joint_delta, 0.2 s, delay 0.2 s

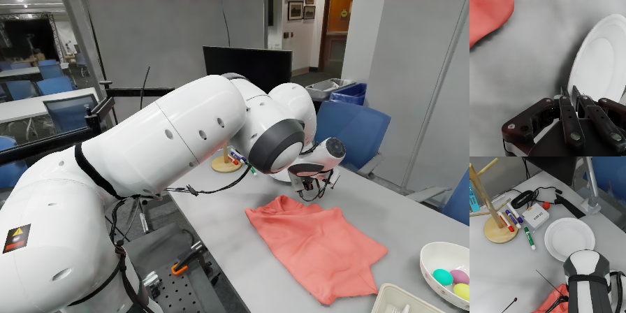R joints -5 68 25 -78 31 156 -6, 743 249 23, 21 58 -79, 26 74 62, 10. Camera 93 -329 639, 43 75 -49, 85 -53 -6

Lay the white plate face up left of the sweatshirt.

R477384510397514491518490
